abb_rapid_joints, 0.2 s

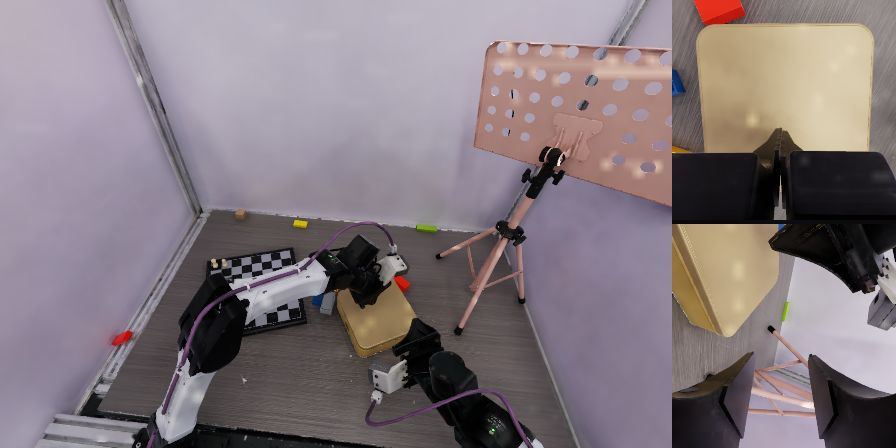R joints 42 34 20 -11 15 -83, 245 -187 165, 82 40 -40, 36 18 92, 50. L joints -45 122 102 -29 14 14, 358 -101 106, 27 -61 -74, -90 -43 3, 0. Camera -89 -22 828, 71 5 -71, 9 -100 3
T_ROB_R: MoveAbsJ [42.2,33.9,20.0,-10.6,15.1,-83.4], vmax, fine, tool0;
T_ROB_R: g_MoveTo 49.8;
T_ROB_L: MoveAbsJ [-45.2,122.3,101.6,-29.4,13.5,13.9], vmax, fine, tool0;
T_ROB_L: g_MoveTo 0.0;

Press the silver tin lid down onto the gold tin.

T_ROB_R: g_MoveTo 49.5;
T_ROB_L: MoveAbsJ [-46.6,121.0,97.2,-23.8,10.9,11.6], vmax, fine, tool0;
